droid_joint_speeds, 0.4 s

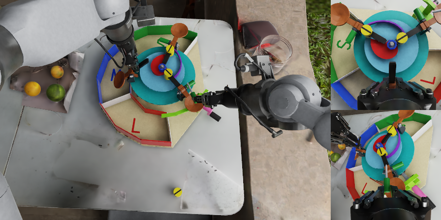R joints -97 -31 61 120 144 -32 9, 444 -102 176, 31 56 -77, 36 -82 -45, 13. L joints 109 80 -59 -77 -87 30 53, 552 77 149, 2 -12 -99, -98 -20 0, 14. Camera 122 -27 896, 37 1 -93, 4 -100 0

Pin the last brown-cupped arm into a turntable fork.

[-0.58, -0.10, 0.38, -0.04, 0.07, 0.38, -0.08, 1.00, 0.00, 0.00, 0.00, 0.00, 0.00, 0.00, 0.00, 1.00]
